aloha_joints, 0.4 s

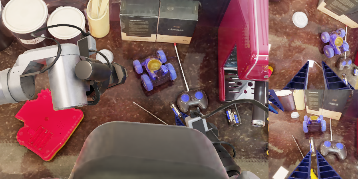R joints 14 -52 34 -146 11 41 -50, 307 -120 69, 78 41 -47, 47 -88 0, 15. L joints -61 54 -50 -124 58 81 -10, 384 60 103, 38 -25 -89, 29 -88 37, 33. Camera 61 -13 931, 34 2 -94, 7 -100 0
[-1.061, 0.940, -0.869, -2.164, 1.006, 1.409, -0.171, 0.32, 0.252, -0.906, 0.598, -2.555, 0.195, 0.710, -0.871, 0.14]

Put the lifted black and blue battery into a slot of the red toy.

[-0.983, 0.856, -0.835, -2.233, 0.961, 1.401, -0.267, 0.31, 0.252, -0.906, 0.598, -2.555, 0.195, 0.710, -0.871, 0.00]
